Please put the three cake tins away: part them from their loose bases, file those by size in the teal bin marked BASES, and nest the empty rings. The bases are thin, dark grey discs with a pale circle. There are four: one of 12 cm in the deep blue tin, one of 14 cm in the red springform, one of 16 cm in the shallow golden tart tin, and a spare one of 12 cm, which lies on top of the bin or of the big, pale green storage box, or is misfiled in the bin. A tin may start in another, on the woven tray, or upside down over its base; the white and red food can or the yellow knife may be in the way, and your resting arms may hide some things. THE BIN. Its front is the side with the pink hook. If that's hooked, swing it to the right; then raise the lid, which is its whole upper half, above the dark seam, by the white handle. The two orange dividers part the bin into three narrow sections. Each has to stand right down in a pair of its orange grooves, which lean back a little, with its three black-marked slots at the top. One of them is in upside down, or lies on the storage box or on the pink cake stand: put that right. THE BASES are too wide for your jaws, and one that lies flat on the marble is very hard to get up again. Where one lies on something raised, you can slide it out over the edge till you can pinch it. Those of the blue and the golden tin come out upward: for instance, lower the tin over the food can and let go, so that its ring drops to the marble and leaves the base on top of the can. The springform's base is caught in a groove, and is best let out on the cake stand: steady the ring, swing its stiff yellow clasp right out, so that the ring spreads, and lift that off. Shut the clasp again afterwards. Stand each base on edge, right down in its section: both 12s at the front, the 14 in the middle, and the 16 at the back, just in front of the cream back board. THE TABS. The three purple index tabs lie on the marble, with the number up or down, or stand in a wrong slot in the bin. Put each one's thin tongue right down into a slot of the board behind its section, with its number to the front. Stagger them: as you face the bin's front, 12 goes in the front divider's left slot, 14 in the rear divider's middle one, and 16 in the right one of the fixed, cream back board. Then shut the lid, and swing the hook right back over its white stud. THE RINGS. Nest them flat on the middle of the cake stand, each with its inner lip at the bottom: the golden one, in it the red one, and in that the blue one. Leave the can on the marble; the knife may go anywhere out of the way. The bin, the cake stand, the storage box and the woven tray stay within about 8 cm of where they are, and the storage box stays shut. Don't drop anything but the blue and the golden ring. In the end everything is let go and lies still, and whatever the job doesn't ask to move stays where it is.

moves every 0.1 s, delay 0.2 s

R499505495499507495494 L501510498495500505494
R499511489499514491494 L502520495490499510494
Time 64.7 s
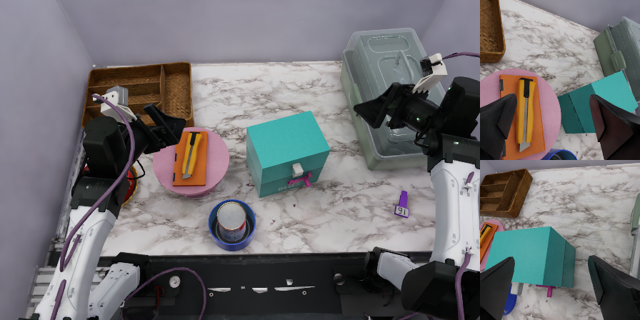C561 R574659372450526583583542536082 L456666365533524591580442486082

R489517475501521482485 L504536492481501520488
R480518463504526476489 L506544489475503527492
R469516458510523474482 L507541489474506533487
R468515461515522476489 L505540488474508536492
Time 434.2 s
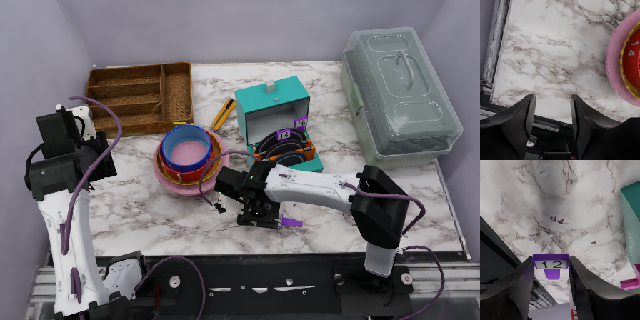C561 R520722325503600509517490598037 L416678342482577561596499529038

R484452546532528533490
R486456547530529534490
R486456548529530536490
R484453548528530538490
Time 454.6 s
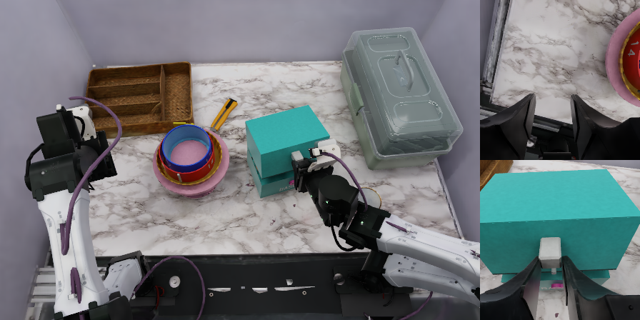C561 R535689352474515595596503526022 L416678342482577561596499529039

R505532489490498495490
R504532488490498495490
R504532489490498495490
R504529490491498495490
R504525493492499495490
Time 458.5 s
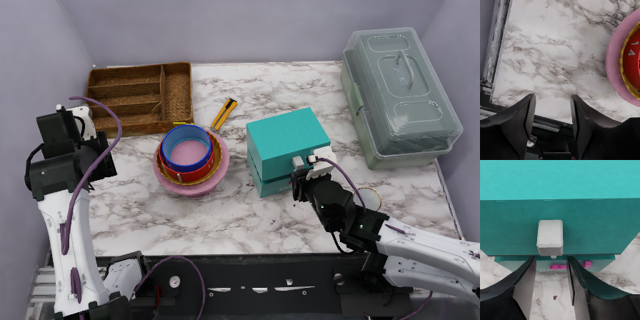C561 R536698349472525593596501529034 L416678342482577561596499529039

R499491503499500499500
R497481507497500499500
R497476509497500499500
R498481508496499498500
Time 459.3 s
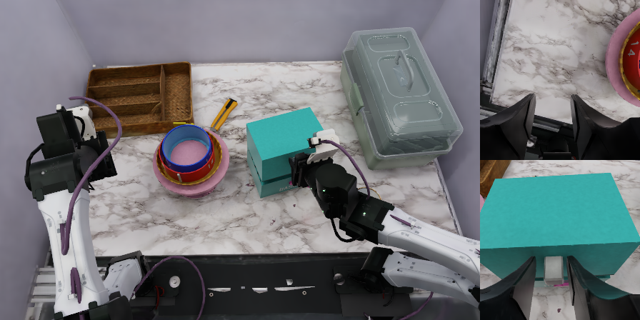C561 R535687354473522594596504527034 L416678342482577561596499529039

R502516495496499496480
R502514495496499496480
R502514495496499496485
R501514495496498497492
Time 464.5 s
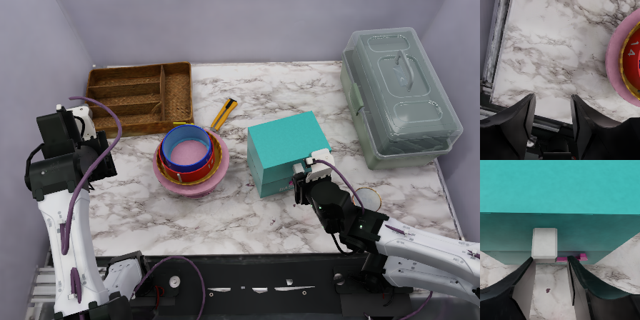C561 R537701348473528592596498528034 L416678342482577561596499529039

R500497502
hold
R501502500
R502503500
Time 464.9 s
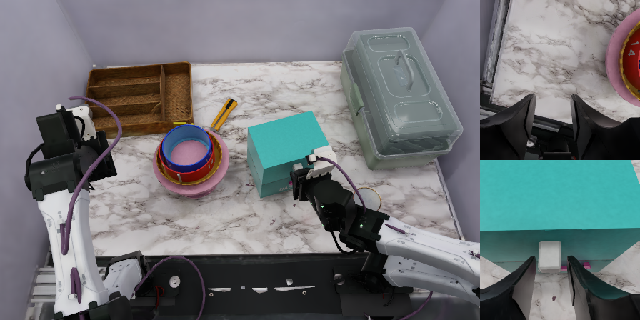C561 R536698350473524593596501528034 L416678342482577561596499529039

R501504500
R501504500
R501503500
R501503500
R502502500
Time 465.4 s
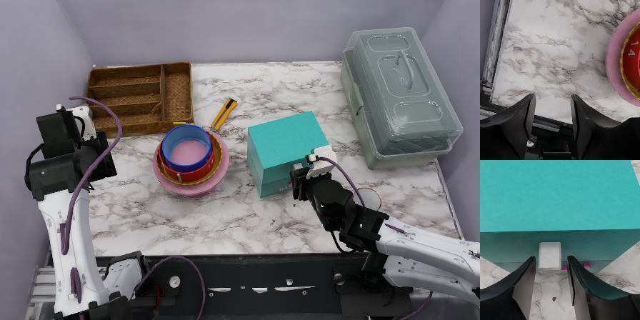C561 R536698350473524593596501528034 L416678342482577561596499529039

R501502499
R508505489499502498500
R514507478498503497500
R516507470498503498500
R516509467498502498500
R515522472496500498500
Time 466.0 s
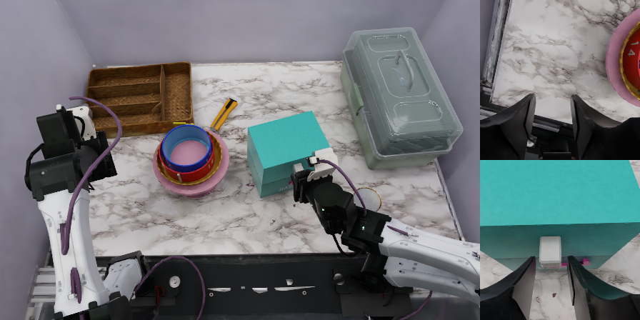C561 R537697347473524593596502527034 L416678342482577561596499529039

R514535476493498497500
R512544484484497503500
R509545490475497509500
R509541496467500517494
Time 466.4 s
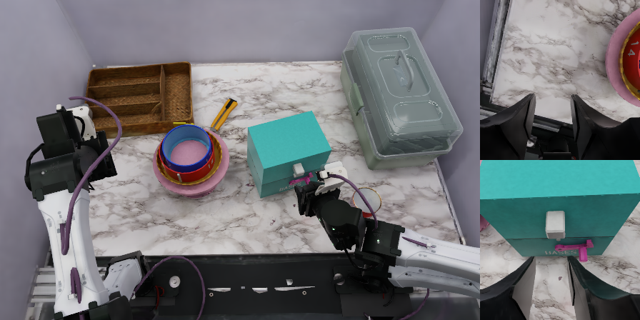C561 R539698338470524592595507530034 L416678342482577561596499529039

R512541499461504521494
R512536496461507526495
R510529494462509529500
R505523496468508528500
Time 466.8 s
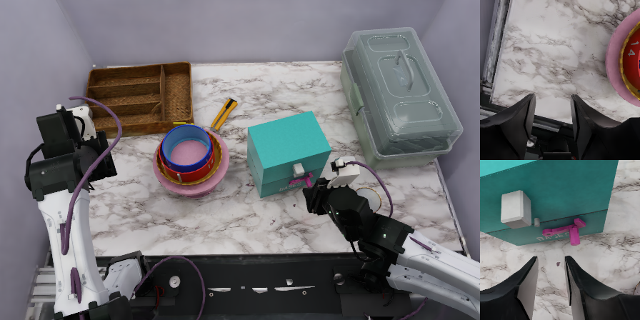C561 R544706341472539588595524520029 L416678342482577561596499529039

R501519499473508527500
R493514504479505523500
R489510509483504521500
R488509511489502515500
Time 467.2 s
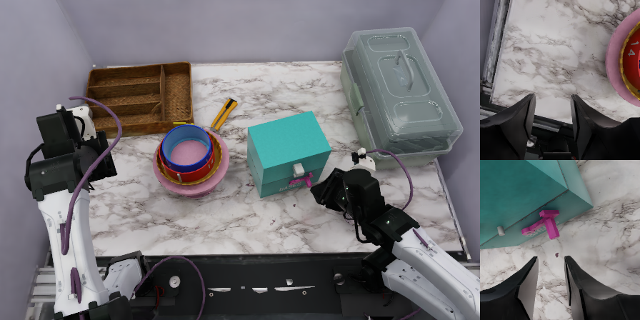C561 R552714343474559577585552490028 L416678342482577561596499529039

R488506515494501510500
R489500511499499507500
R490494509502498506500
R493490507504498505500
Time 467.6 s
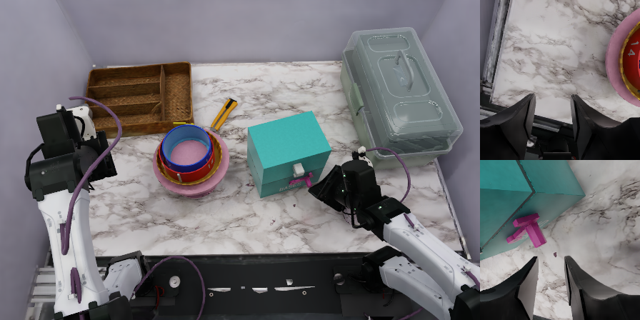C561 R551721345472569567579556476028 L416678342482577561596499529039

R494490505503498504500
R495492504503498503500
R495493504502498503500
R496494503502499503500
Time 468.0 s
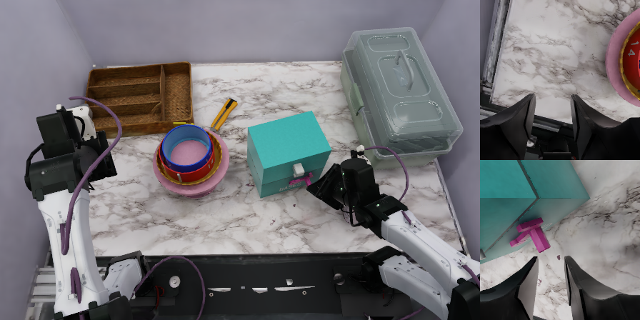C561 R550721346470568568578558476028 L416678342482577561596499529039

R498496502
R499498501
hold
hold
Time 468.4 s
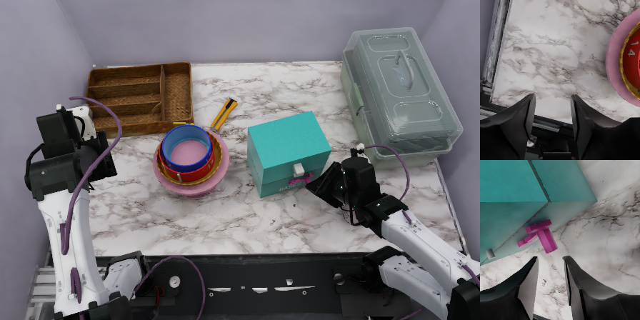C561 R549719347468566568577560478028 L416678342482577561596499529039

hold
hold
R497499508501501502500
R493497517502502504500
R492502520501503504491
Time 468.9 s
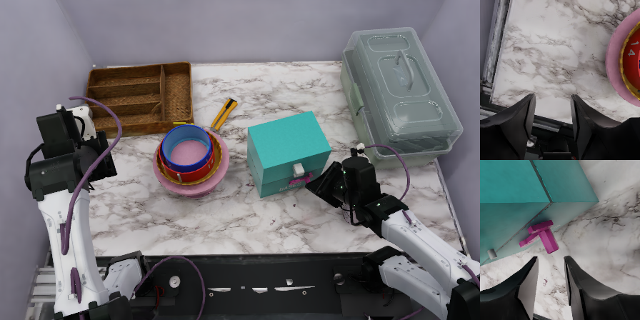C561 R549719348468565569576561478028 L416678342482577561596499529039

R492506520499503504491
R496505514500503502493
R497499511503502501500
R498487512513500497500
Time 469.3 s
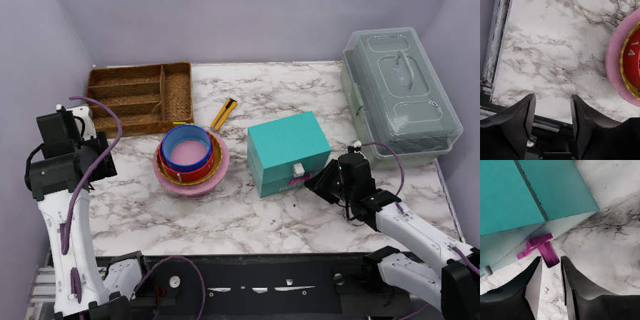C561 R548722351468567567575561474020 L416678342482577561596499529039

R500480514522498493500
R501473515532498487500
R501466515540497483500
R498462514543498479500
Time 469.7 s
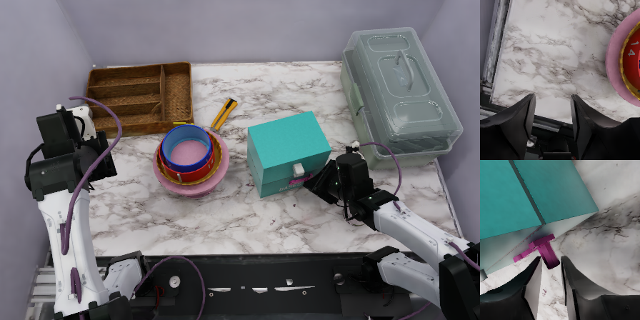C561 R548723351469566569577559477020 L416678342482577561596499529039

R495460512543499478500
R491461509541501476500
R488461507539502476500
R484466503535501477500
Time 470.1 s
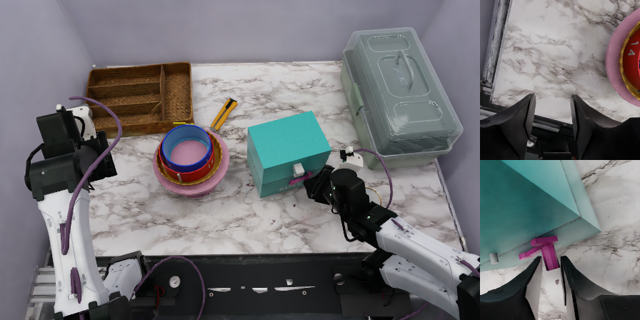C561 R547718351477547586590544500020 L416678342482577561596499529039

R481474499530500477500
R488491495521500479500
R492501493514498482500
R492500493508496490500
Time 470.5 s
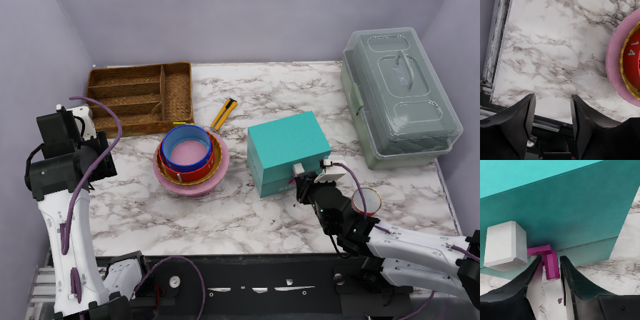C561 R540711352482523596597519514018 L416678342482577561596499529039

R492500494505495495500
R493501494503495497500
R492501494502495499500
R492501494501495500500
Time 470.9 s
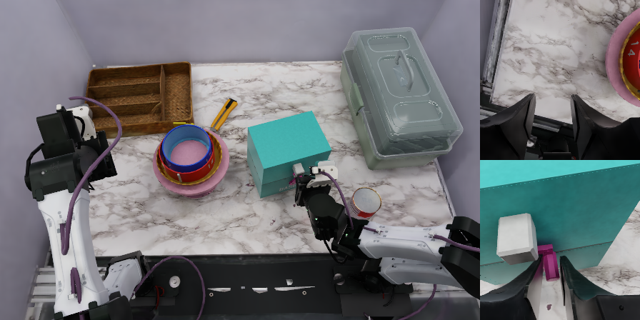C561 R540710352486517598599505513018 L416678342482577561596499529039

R493502494501495500500
R493502494500495501500
R493502495500495501500
R493502496499496500500
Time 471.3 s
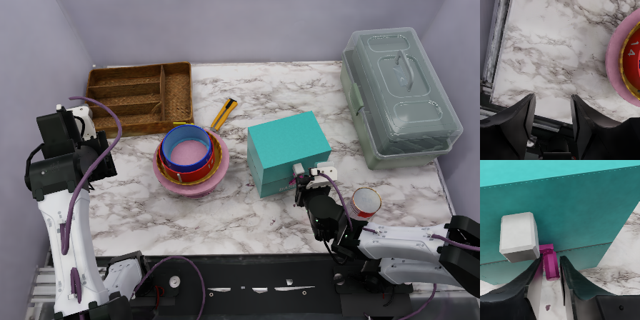C561 R540710351486516598599504514018 L416678342482577561596499529039

R493502496499496500500
R494502497499496500500
R494502497499496500500
R494502497498496501500
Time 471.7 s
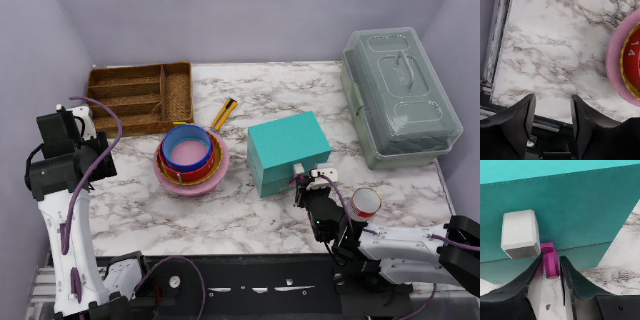C561 R540710351486515598599504514018 L416678342482577561596499529039

R494502497498496501500
R494502497498497501500
R494502497499497501500
R494502498499497501500
R494502498499497501500
R494502498499497501500
R494502498499497501500
R494502492498496501500
R493502487498495501500
R493502487498495501500
R497503492498497501500
R500503497
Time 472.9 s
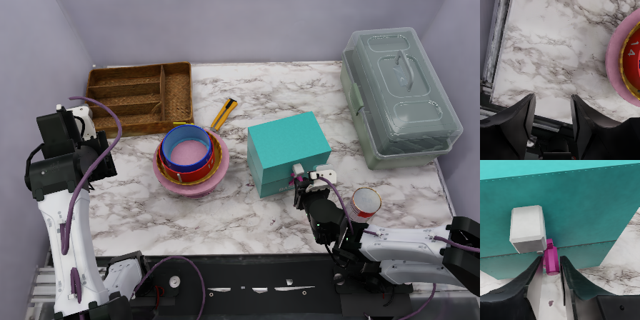C561 R539710349482515597598504517019 L416678342482577561596499529039

R501504498
R500503498
R500503498
R500504498
R500504498
R500503498
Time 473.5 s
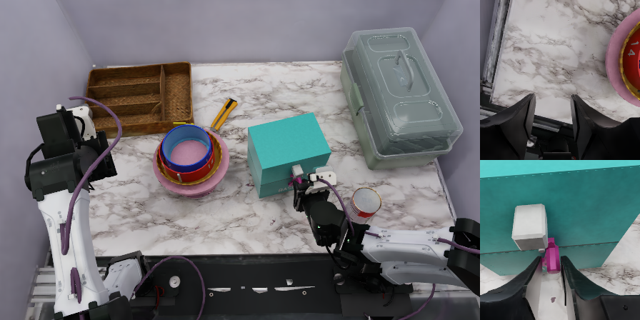C561 R538710348481515597598504519020 L416678342482577561596499529039

R500503498
R500503498
R500503498
R501504498
R508506489498502499500
R515509479498504497500
R517509474498503497500
R518509476498504496500
R522507485498506495500
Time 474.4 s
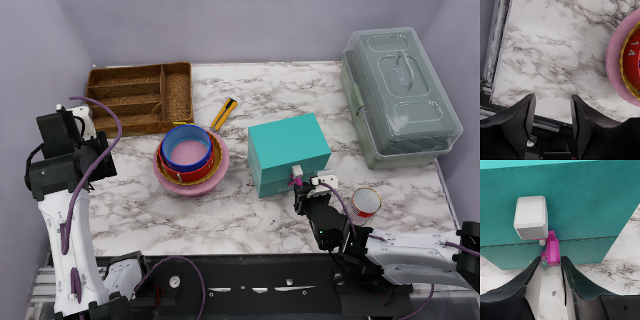C561 R538710344478515596598506521020 L416678342482577561596499529039

R535508496499512490500
R543504503500514488500
R546499506501514487500
R551495510501514486500
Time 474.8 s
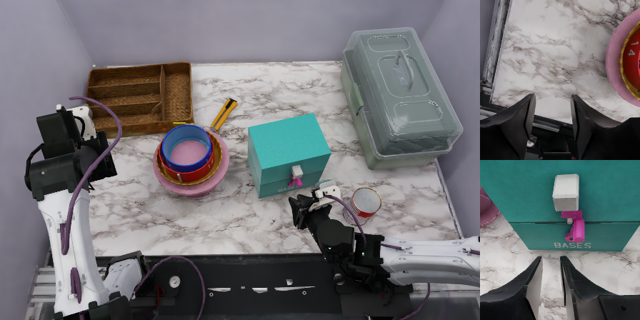C561 R534708335465516592594513533019 L416678342482577561596499529039

R552492512500513484500
R558488516497513480500
R565485519495514476500
R572486519487515470500
